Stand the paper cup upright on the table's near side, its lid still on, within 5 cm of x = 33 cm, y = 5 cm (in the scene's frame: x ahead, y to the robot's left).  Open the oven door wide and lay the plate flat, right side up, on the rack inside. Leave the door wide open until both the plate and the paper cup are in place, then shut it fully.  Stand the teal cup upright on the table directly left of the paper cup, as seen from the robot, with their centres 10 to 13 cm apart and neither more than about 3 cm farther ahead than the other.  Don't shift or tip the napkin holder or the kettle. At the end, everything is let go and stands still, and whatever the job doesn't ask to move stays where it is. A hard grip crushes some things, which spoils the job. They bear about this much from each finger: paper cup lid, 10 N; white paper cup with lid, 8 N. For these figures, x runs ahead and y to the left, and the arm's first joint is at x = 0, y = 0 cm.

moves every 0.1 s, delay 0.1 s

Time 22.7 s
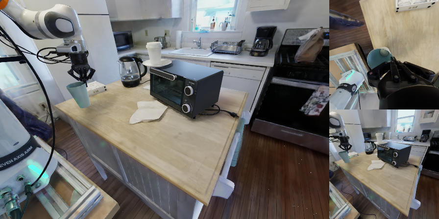C532 R387570422492599491573512567003e371441328

R503516496
R502515499
R502513500
R502512501
R502511501
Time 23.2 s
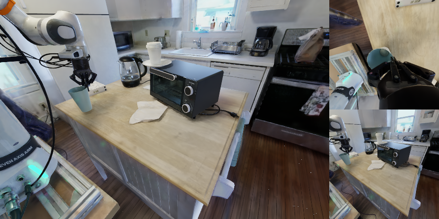C532 R388575420492599492574511567003e372441330

R502511501
R502511501
R502510501
R502507501
R503504501
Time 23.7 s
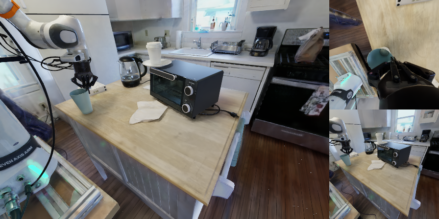C532 R388579420491599492574512567003e374442332

R502502501
R502502501
R502502501
R502502501
R502502501
R502502501
R502502501499500501533
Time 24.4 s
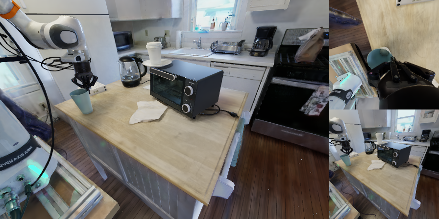C532 R388579420491599492573512567003e374442333

R502502500499500501533
R501502500499500501530
R500500501500500501520
R499498503500500500510
R498497503
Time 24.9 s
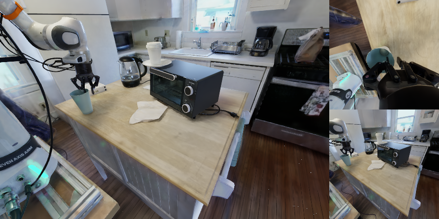C532 R389580420490599492573513567036e375442334

R498498502
hold
hold
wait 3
R501487500
R503475501
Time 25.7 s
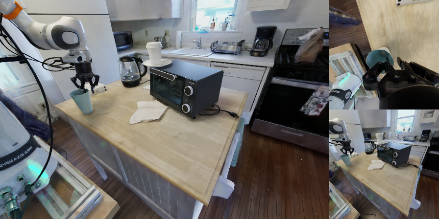C532 R388579421490599492573513568036e374442333

R507457502501501500500
R511443502
R526442501508504503540
R538447500515507505540
R545459497518508507540
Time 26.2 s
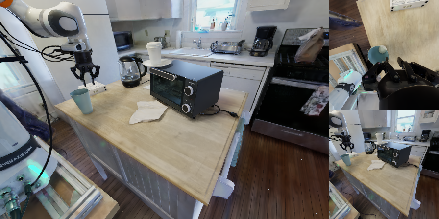C532 R395564424490599497575510565050e370441327

R547470493518508507538
R540480492517507506528
R538484494518507506519
R537484496519507505509
R536484497518507505500
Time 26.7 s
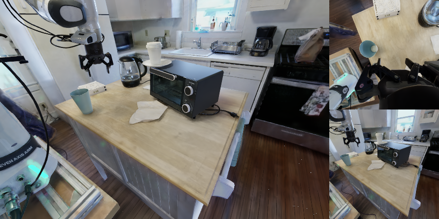C532 R411555423483597516581505558088e368441320

R538483497518507505500
R539482498519508505500
R537483498518508504500
R538483498518508504500
R539482498519508504500
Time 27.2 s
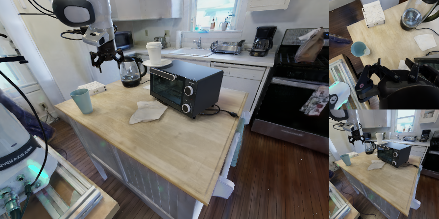C532 R429549423479590539587499549087e371441317

R537483499518507504500
R540483500518508504500
R542482502518508504500
R541483504517508504500
R544484504517508505500
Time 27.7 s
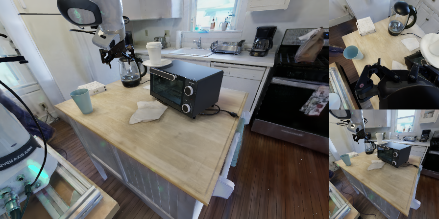C532 R443543422480579558592495539087e374441316

R545484505518508505500
R542485505517507506500
R544484505518507506500
R545483505518507506500
R543484506517507505500
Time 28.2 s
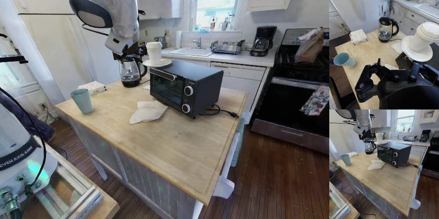C532 R459538423482564575596495527087e381441318

R545484507518508505500
R546484510519508505500
R542487510517507505500
R539492514516507504500
R534495518515507504500
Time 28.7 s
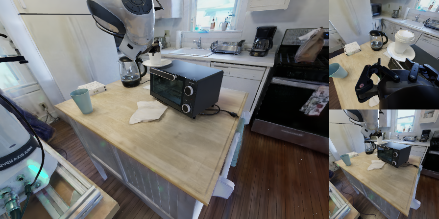C532 R474533425487547587599497516087e388441323

R529497520514506503500
R525498518512505503500
R519498512509504502500
R515499511507503501500
R512499510506503500500
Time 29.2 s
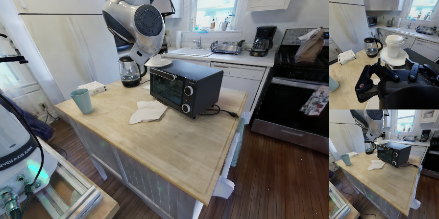C532 R481533431490536593599500511087e395443329

R510499510506503500500
R509499511506503500500
R507500511506503500500
R507500512505502500500
R506501512505502500500
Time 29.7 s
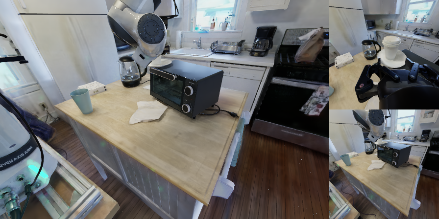C532 R483533433492532594600500508087e398444332

R505500510504502500500
R504499508503502500500
R503498506503501499500
R502497505503501499500
R502497504
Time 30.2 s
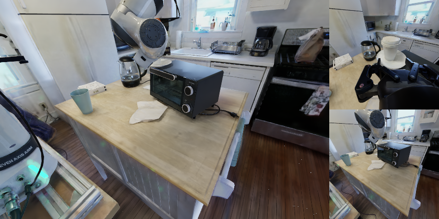C532 R484534435492531595600501508087e399445333

R502497503
R501498503
hold
hold
hold
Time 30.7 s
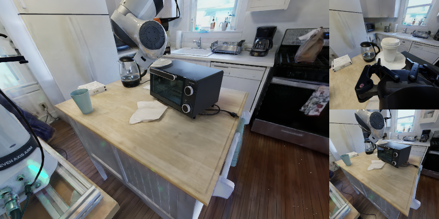C532 R484533436493528596600500507087e399445334

hold
hold
hold
hold
hold
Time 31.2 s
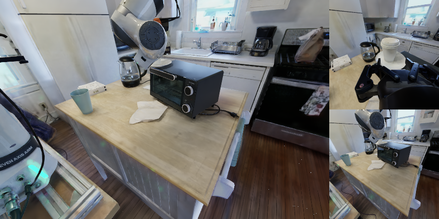C532 R484533436493528596600500507087e400445334

hold
R499504508
R498507517
R498511526
R498513532
R500514532
R502514530
R503513528497502499500
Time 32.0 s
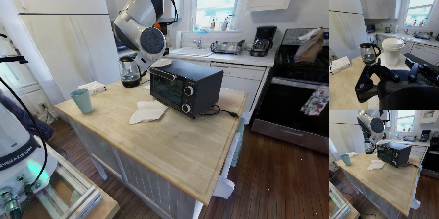C532 R482536445492527596600500508087e402446338

R504511527498502499500
R503510527
R503510527
R503511526
R503511526
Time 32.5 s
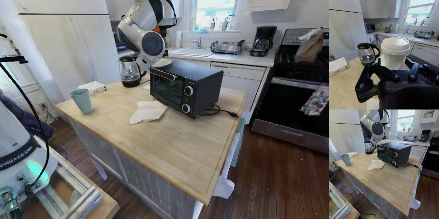C532 R481539455492527596600500508087e404449344

R504508518
R504506511
R505503506498502499490
R505502503498502499490
R504501502498502499494
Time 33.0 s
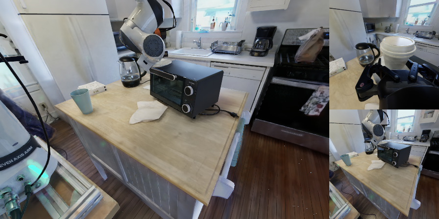C532 R481541459492527596600500508081e406451347

R503502502
R502501502
hold
hold
R501499498
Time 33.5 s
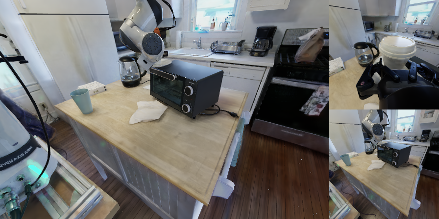C532 R482542460494529596600499507078e406451347

R501499498
hold
R499490499
R499481500
R498471500
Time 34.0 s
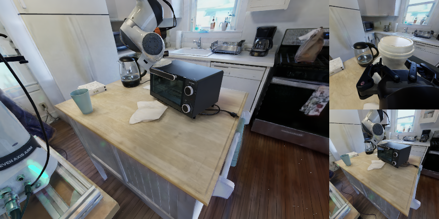C532 R483541460494528596600499506078e405450346

R497463498
R495462497
R494464496
R493475496
R493487496498498501500
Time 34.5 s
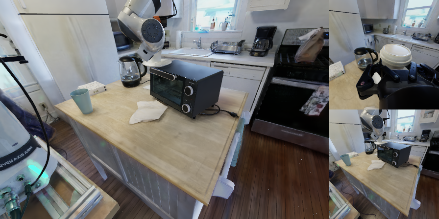C532 R484529461495527596600499505078e403448344

R493496496498498502500
R494500496497498502500
R494501496498499501500
R494500496
R495499497
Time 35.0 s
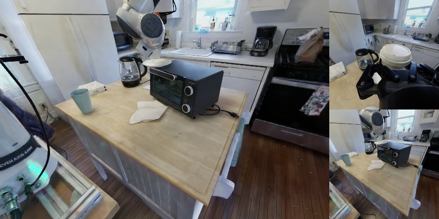C532 R484527461495528596600499506078e402447342

R495499497
R496499497
R497499497
R497500498
R498500499
